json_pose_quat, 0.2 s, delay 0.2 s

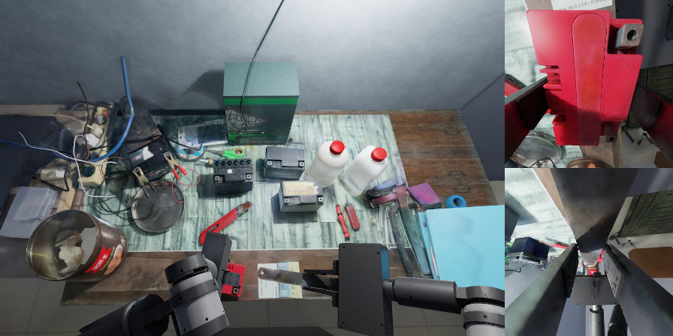R 410 -65 137, 11 71 -70, -99 16 0, 27. L 421 143 73, -1 -7 -100, -98 19 0, 70. Camera 403 74 773, 41 -1 -91, -1 -100 1
{"right": {"position": [0.410, -0.065, 0.137], "rotation": [0.294, -0.598, 0.701, 0.253], "gripper": 0.027}, "left": {"position": [0.421, 0.143, 0.073], "rotation": [0.026, 0.636, -0.771, 0.021], "gripper": 0.070}}

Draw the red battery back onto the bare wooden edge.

{"right": {"rotation": [0.294, -0.599, 0.701, 0.253], "gripper": 0.000}, "left": {"position": [0.422, 0.143, 0.073], "rotation": [0.026, 0.636, -0.771, 0.022], "gripper": 0.086}}
